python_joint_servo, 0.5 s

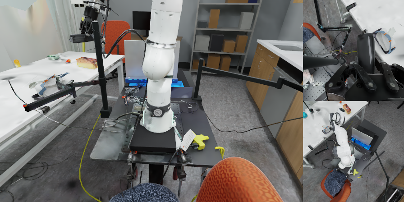R joints -101 -5 -35 -112 27 105 78, 443 -311 388, 33 35 -88, 74 -67 1, 48. Camera 2 737 563, 4 -87 -48, -100 -5 1
arm.servo_j([-1.765, -0.091, -0.617, -1.962, 0.464, 1.829, 1.367])
arm.gripper.move(0.048)

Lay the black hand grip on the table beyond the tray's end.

arm.servo_j([-1.715, 0.031, -0.566, -1.869, 0.555, 1.912, 1.447])
arm.gripper.move(0.008)
